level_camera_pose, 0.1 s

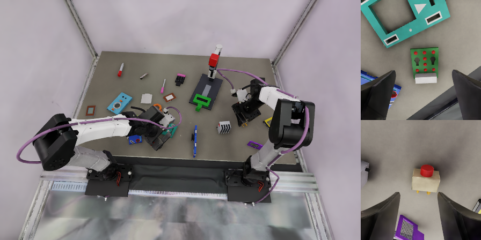R 336 829 459, -13 98 14, 88 5 47, 56. L -110 832 357, 30 92 26, 67 -1 -75, 87. Camera 869, 1 87 49, 100 -2 0
R584707365487598514588505547056 L473708339530592526567499425087

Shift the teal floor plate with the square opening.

R584703367488598519588502548057 L478700344537590522550501413088
